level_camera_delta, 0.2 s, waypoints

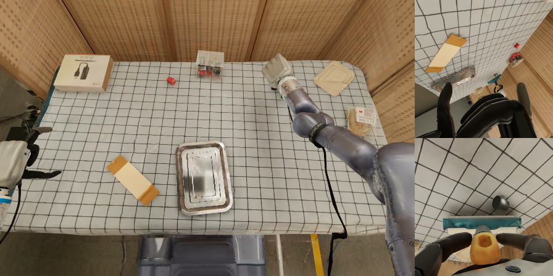R 273 600 491, 38 88 27, -51 -4 86, 27, tips -2 96 115, -16 121 140, -25 79 102, -36 78 79, -53 79 71. L -406 533 185, 68 58 44, -15 -48 86, 101, tips 44 65 135, 55 155 135, 54 77 86, 61 79 67, 72 81 52. Camera 732, 2 92 40, 100 -2 0

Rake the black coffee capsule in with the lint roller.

R474503484499495503485t500500500i500501500
